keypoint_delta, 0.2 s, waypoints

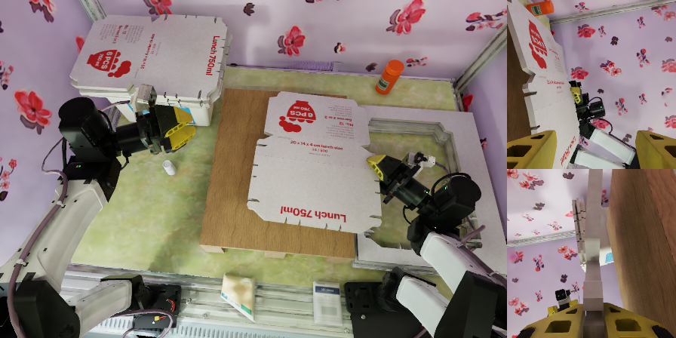R 266 626 301, -69 6 72, -5 99 -13, 8. L -137 497 328, 95 4 31, 9 -99 -14, 51. Camera 803, -1 91 41, 100 2 0

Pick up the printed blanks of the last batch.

R496435518490489488490473493 L504498503497483498508503479
